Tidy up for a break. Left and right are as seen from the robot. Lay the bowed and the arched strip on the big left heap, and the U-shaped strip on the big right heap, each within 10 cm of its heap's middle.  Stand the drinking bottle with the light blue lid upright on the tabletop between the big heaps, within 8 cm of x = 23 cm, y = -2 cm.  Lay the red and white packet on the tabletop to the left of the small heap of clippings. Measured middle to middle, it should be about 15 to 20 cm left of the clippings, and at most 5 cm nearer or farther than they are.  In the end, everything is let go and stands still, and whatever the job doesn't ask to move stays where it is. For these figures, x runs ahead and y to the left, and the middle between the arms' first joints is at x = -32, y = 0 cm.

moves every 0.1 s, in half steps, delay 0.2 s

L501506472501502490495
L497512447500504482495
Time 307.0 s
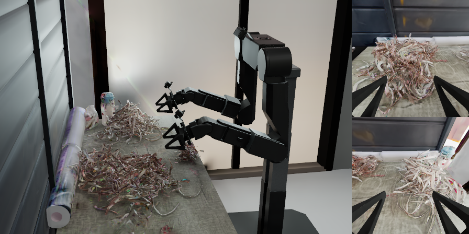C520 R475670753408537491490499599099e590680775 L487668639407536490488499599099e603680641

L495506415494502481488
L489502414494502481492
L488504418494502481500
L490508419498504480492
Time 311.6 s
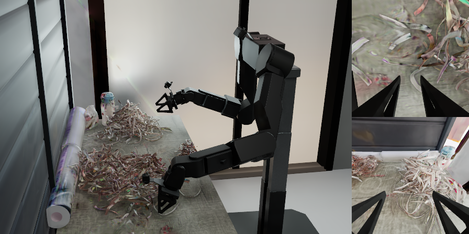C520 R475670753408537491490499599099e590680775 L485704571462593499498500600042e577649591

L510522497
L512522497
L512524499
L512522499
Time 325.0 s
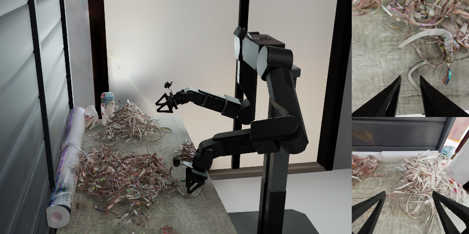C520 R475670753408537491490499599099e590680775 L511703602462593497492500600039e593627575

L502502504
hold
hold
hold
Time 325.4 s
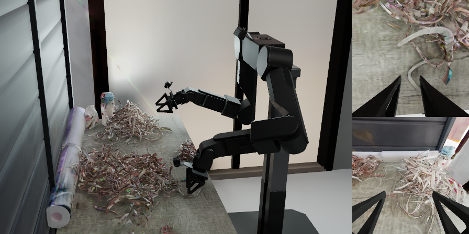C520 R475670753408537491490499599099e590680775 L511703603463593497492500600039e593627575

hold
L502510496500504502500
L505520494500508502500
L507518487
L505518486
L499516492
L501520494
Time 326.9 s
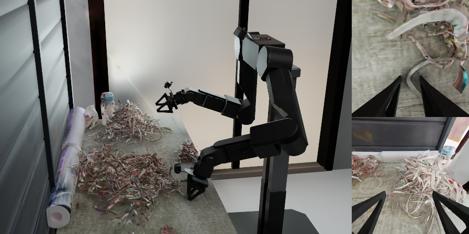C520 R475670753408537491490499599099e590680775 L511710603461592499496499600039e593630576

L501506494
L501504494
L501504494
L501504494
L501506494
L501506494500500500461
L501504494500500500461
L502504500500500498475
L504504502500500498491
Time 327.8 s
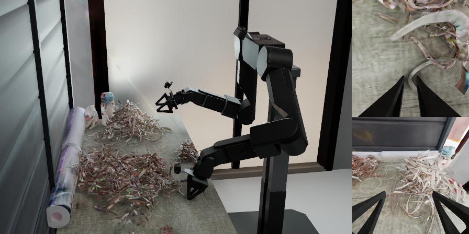C520 R475670753408537491490499599099e590680775 L511710602461592499496500600018e593630576

L502502500500500498491
L502502502502500498492
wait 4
L508500479
L512496457
L534494443
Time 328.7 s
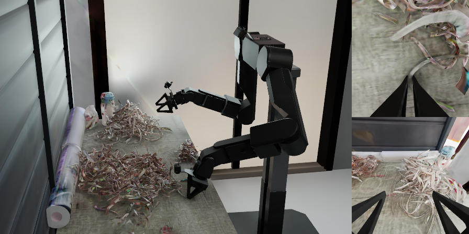C520 R475670753408537491490499599099e590680775 L511710602461592499497500600010e593629576

L555492431494496497492
L554468439492496495492
L542444458494496495494
L514408483496500500494
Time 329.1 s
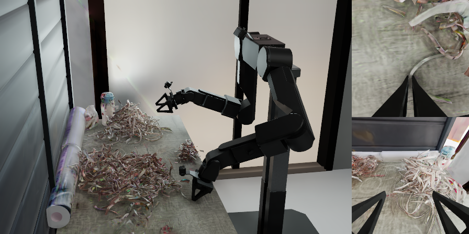C520 R475670753408537491490499599099e590680775 L517709595460592501497498600007e597623573

L484378498498502504494
L455362508499504510494
L447362509499504510494
L420372518499506512494
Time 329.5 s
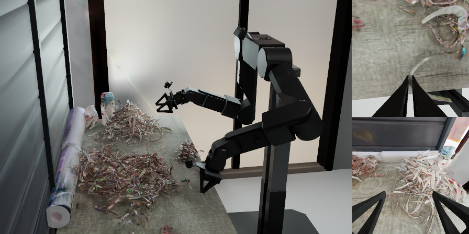C520 R475670753408537491490499599099e590680775 L523696592467594499496499600007e600611570

L403384522497512512494e473526505
L397420528501512512494e461554512
L402454532505512513494
L412468517501510508494
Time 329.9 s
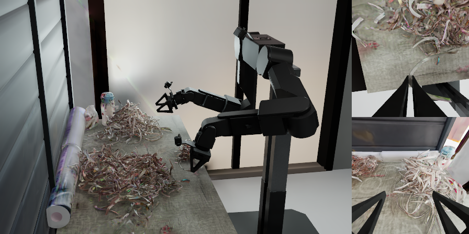C520 R475670753408537491490499599099e590680775 L511677597466594500503501600007e597609569

L443478502
L441480506499504506494
L435484511498508502494
L411478523501508506494
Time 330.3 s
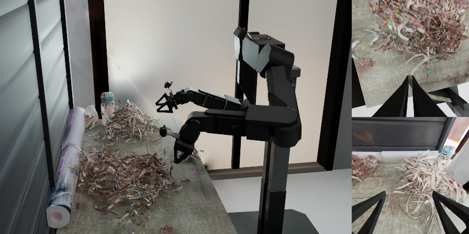C520 R475670753408537491490499599099e590680775 L499673602464593505510499599007e588619572

L438480512501504506494
L445482505500504502494
L435482508498508502494
L410474519501508506494
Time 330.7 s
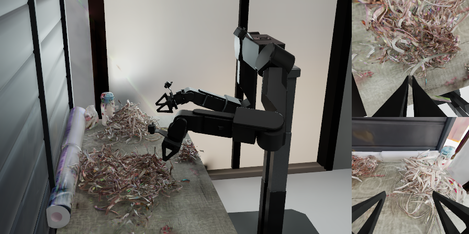C520 R475670753408537491490499599099e590680775 L488673606465593507517499599007e578624576

L440480514502504504494
L445484503500504504494
L437486506498508502494e444484516
L422480512500506504494e431482523
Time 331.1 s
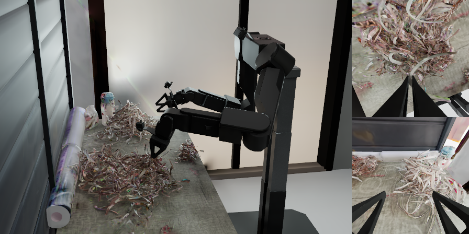C520 R475670753408537491490499599099e590680775 L477672611465593510524498597007e567626580

L426486517500506504494
L439500508
L458500500
L464498500
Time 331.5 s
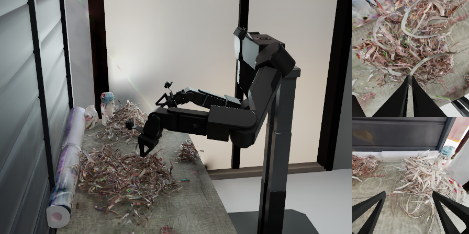C520 R475670753408537491490499599099e590680775 L465673615466593512530499595007e557625584

L464498496
L462500502
L472494501
L474492495
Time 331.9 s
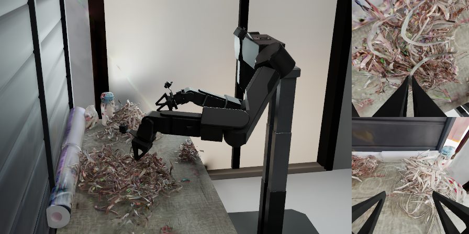C520 R475670753408537491490499599099e590680775 L460677616466593512529498596007e552626588

L475488491
L474488497
L476488500
L476490498e483484504
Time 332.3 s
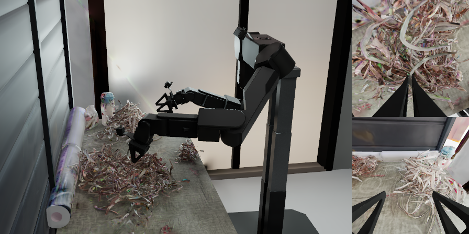C520 R475670753408537491490499599099e590680775 L458679617466593512529498596007e549627590

L476490496
L478486496
L482484496
L484482498
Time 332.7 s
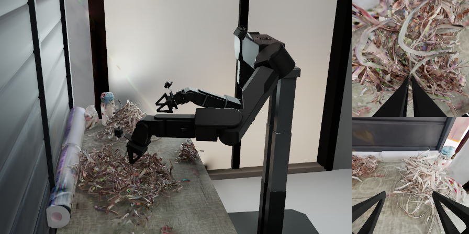C520 R475670753408537491490499599099e590680775 L455681618466593511529499596007e547626592

L486482499500500504530
L486482499500500504530
L486482499502500504524
L488482503502502504506
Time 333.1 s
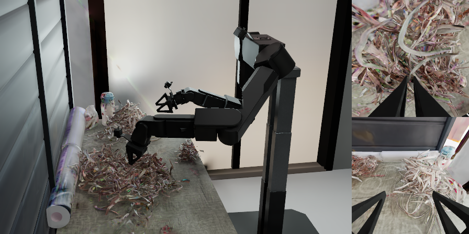C520 R475670753408537491490499599099e590680775 L455681617466593511529499596021e547626592

L490484503
L492486503
L496492500
L500496498
